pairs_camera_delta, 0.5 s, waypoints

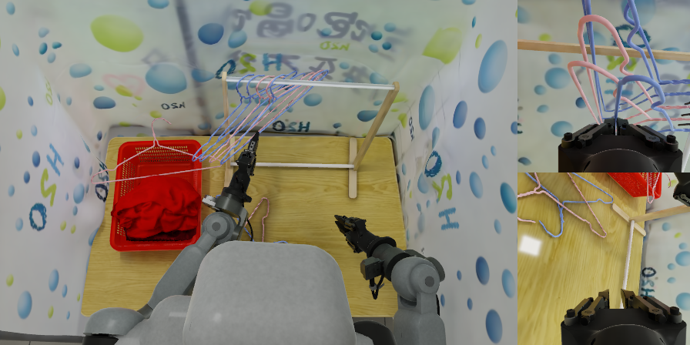R 217 131 1195, -40 -31 86, -18 -90 -41, 20. L -4 -105 1202, 32 -91 28, -8 -32 -94, 5. Camera 1352, 0 -38 -93

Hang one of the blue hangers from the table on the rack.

R: position x=+0 y=+0 z=+0 rotation rx=+0.0 ry=+0.0 rz=+0.1 grip=+1 | L: position x=+14 y=-6 z=+24 rotation rx=+0.0 ry=+0.0 rz=+0.1 grip=-5
